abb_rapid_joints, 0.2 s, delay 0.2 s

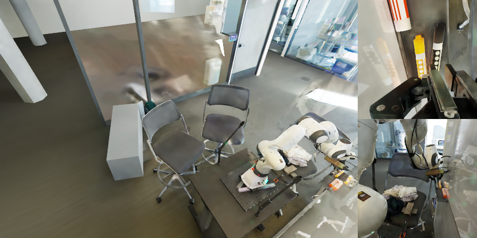R joints -15 23 -9 -119 -12 159 -9, 603 -277 165, 22 -24 -95, 9 97 -22, 19. Camera -1005 -416 1484, 33 67 -66, 90 -44 0
MoveAbsJ [-15.2,23.0,-8.8,-118.8,-12.2,159.0,-8.8], vmax, fine, tool0;
g_MoveTo 18.7;

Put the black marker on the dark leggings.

MoveAbsJ [-16.1,25.4,-8.5,-117.2,-9.5,160.5,-5.7], vmax, fine, tool0;
